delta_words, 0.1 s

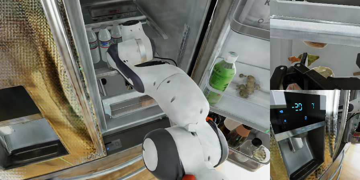R 32 663 626, 13 99 -4, -90 10 -42, 88. Camera 817, 1 74 67, 100 -1 0

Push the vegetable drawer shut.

R right 5 up 6 near 20 tipleft 1 close 1
